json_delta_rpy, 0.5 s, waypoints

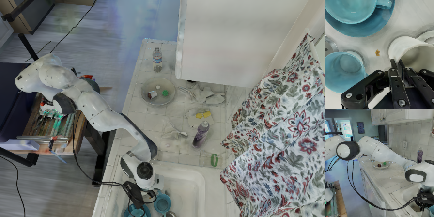R 584 -501 93, -4 -2 -100, -67 74 1, 8. Camera 683 -743 1308, -2 53 -84, 100 4 0

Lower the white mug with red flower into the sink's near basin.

{"arm": {"position": {"x": 3.2, "y": -2.0, "z": -4.7}, "rotation": {"roll": 1.2, "pitch": -2.2, "yaw": 0.4}, "grip": 0.34}}
